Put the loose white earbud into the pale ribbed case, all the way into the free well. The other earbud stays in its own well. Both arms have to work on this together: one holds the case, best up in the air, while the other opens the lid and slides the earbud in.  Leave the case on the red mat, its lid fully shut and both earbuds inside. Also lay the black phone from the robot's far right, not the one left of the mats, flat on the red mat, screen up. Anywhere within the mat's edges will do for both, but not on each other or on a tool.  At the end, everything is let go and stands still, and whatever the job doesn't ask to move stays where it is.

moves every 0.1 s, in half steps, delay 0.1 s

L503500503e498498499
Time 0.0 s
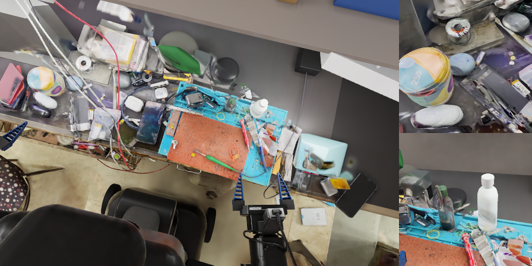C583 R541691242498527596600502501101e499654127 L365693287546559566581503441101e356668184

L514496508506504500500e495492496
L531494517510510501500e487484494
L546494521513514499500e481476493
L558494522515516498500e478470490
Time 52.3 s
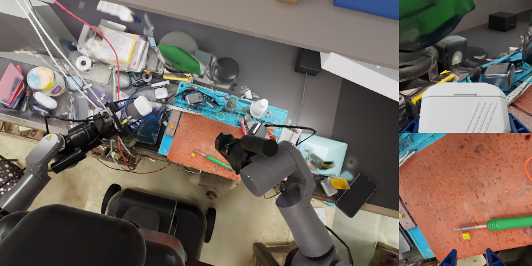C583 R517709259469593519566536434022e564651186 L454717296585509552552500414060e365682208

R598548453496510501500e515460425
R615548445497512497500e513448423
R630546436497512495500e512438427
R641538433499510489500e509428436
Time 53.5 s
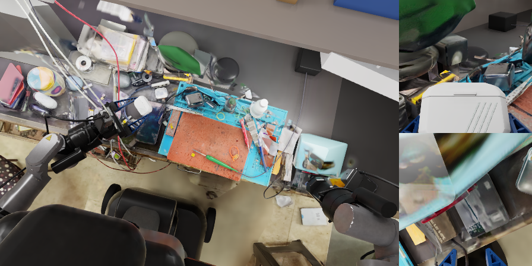C583 R589720230498597524572518433022e568617164 L454717296585509552552500414060e365682208

R540494484498498491500e500482506
R517498492e499492502
R503500497
hold
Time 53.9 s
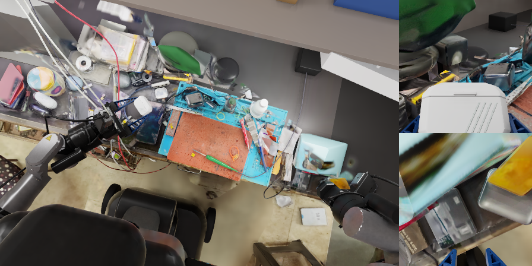C583 R596719228503597524574514434022e568614164 L454717296585509552552500414060e365682208

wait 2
R544508491509502490500e495516482
R633522460522506465500e480548445
R688536407526510445500e464576420
R644536393516512457500e463566432
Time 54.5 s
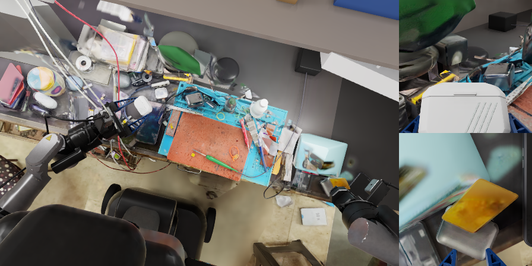C583 R614721223521592534576507435022e566618159 L454717296585509552552500414060e365682208

R559522437505508483500e480534467
R511506489
R498498506
hold
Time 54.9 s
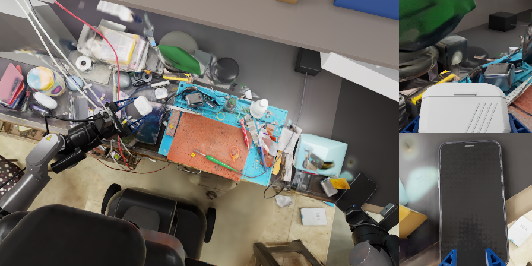C583 R627724212534587536573500432022e562626152 L454717296585509552552500414060e365682208

hold
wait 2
L507498496500504500490e500502506
L529490485502514499490e504504516
L559480469502526499490e508506529
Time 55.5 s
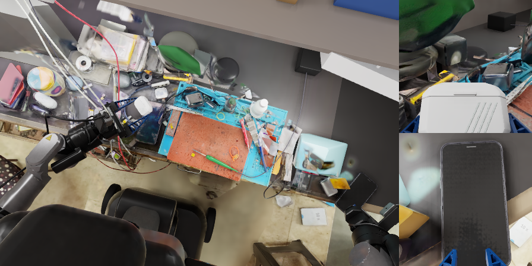C583 R627724213534587536573500432022e562626152 L455717295586509550550500413060e366682209

L582476452501538498490e512508541
L595476433499546502490e515508550
L595486420500550508490e519506557
L587496412500554515490e522504562
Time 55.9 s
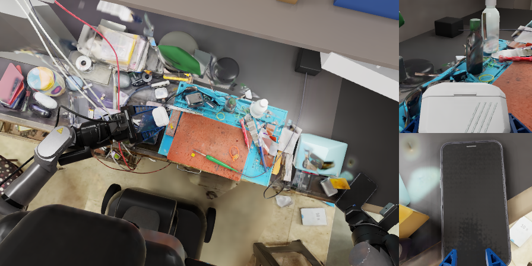C583 R627724213534587536573500432022e562626152 L471714284596510525525499403060e368683217

L572510412498554522490e525502567
L553522419500550529490e525498567
L536534431503544534490e526494565
L516540448504536537490e525492561
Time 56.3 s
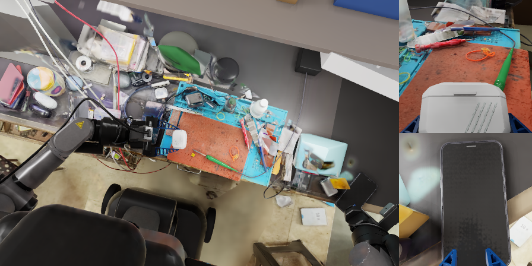C583 R627724213534587536573500432022e562626152 L484718267595528489489497401060e373683229

L503542468504528537490e523490552
L495538482505520535490e521490545
L493528494505514526490e516492533
L495514496504508516490e509494519
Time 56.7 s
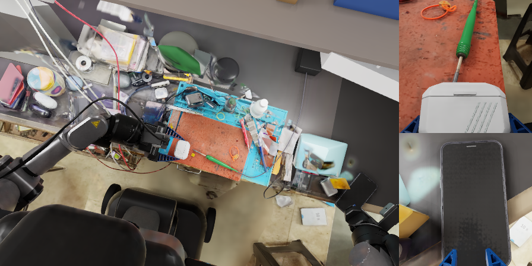C583 R627724213534587536573500432022e562626152 L484727261582551474473494404060e377682238

L498504499503502505490e504498507
hold
hold
hold
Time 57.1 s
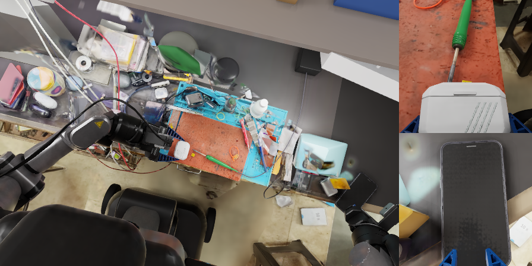C583 R627724213534587536573500432022e562626152 L484728260579555473471495404060e378681240

hold
R505512504503500497540 L500504500
R510522507505500495540 L500508500
R510528507507500496540 L500510500
R508520508507500496535 L500508500
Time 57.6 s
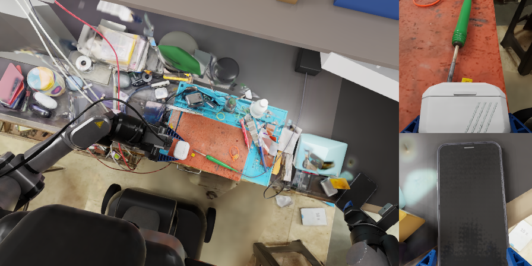C583 R628727213536585538573499432060e562629152 L484729261579555473471495404060e378681240

R506520508505500495523 L501506498
R508522508505498495509 L501508498
R510524509505498495500 L502508499
R508522508507502496500 L502506501
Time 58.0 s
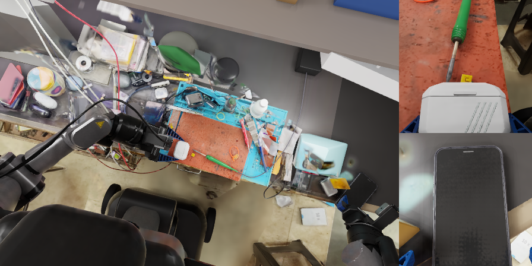C583 R630731214539582542574500433088e561634152 L484730260579555473471495404060e378681240

R507518510505500497500 L502506501499502502490
R506518508503500497500 L500506500
R506516508 L501504498
R504516507502500499500 L501504498
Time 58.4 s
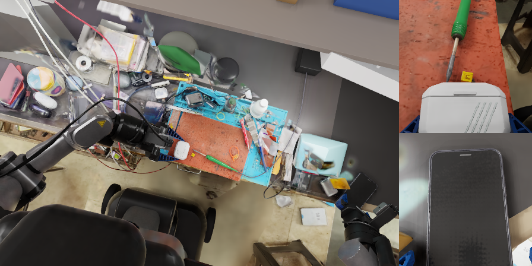C583 R632735215541580544573500432088e560640153 L484731261579556473471495405060e379681240

R504512507504500499500 L501504498
R504512507 L500504500
R505508505502500499500 L502504501
R504506507 L502504501
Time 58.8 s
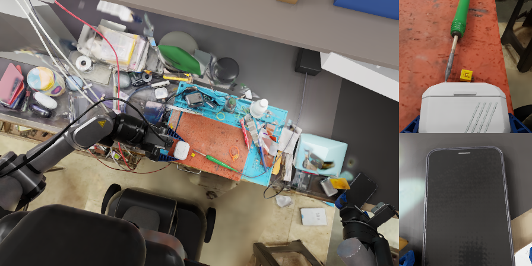C583 R632737216541579545574500432088e559643154 L484732261578556473471495405060e379681240

R503508505
R502510507 L502502499
R500510506 L502502499
R500508506
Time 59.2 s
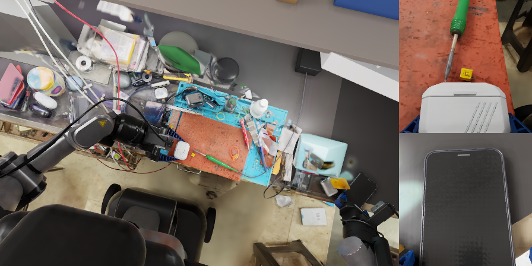C583 R633739216542579546574500432088e559645155 L484732260578556473470495405060e379681240

R503508505 L500502500
R503508505 L500504500
R500508506
R500508506
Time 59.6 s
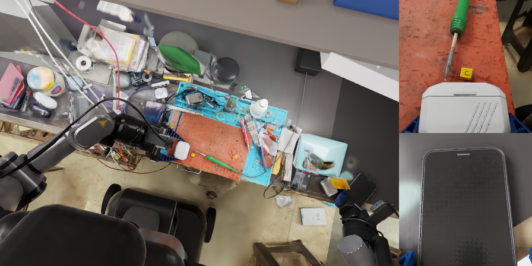C583 R634740217542579546573500432088e559647156 L484733260578556473470495405060e379682240

R501508504 L500502500
R503508505 L500504500
R502508507
R500506506
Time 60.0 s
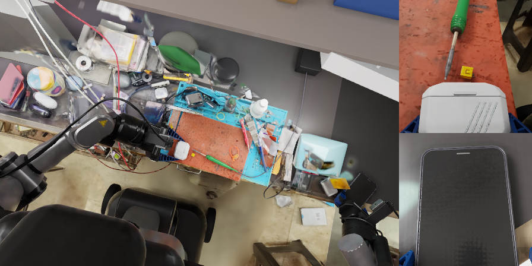C583 R634742217542579546574500432088e559648157 L484733261578556473470495405060e379682240

R499504504
hold
hold
hold
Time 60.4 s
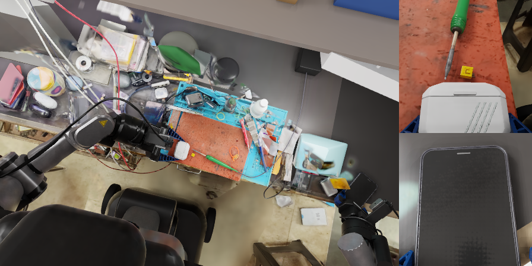C583 R634742218542579546574500432088e559649158 L484733261578556473470495405060e379682240

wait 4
R500500500500500500460 L500500500500500500514
R500500500500500500460 L500500500500500500513
R500500500500500500460 L500500500500500500511
R500500500500500500460
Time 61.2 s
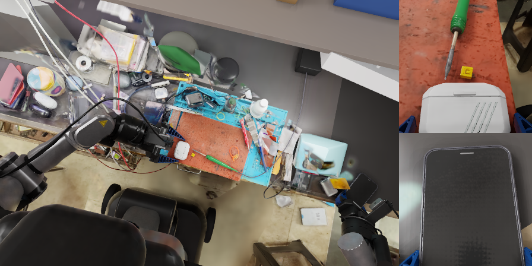C583 R634742218542579546574500432078e559649158 L484733260578556473470495405071e379682240

R500500500500500500460
hold
R500488500 L496492501
R500476500 L489484503
R505466497 L484478506
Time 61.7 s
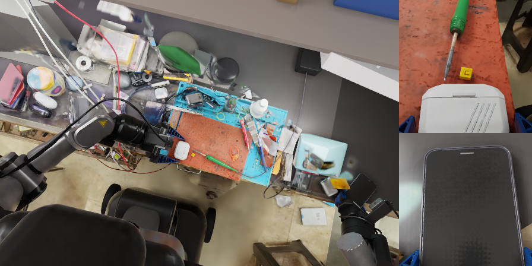C583 R634741218541579546573501432078e559648157 L483732260579555472470495405071e379682240

R507472498 L488484507
R509470498 L488484507
R506468500 L484480506
R508462500 L483478510
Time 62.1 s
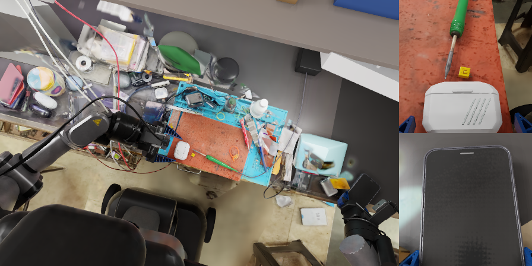C583 R634736218541579546573501432078e560643155 L481729261579555472470495405071e376680241

R506472500 L488484507
R506472500 L486484506
R504468499 L482482505
R506464500 L481480509
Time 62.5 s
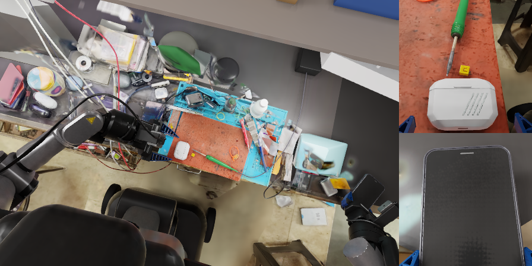C583 R634731217541579546573501432078e561639154 L478726262579555472470495405071e374679241

R506472500 L486484506
R504472499 L486484506
R504468501 L481484507
R506464500 L479482509
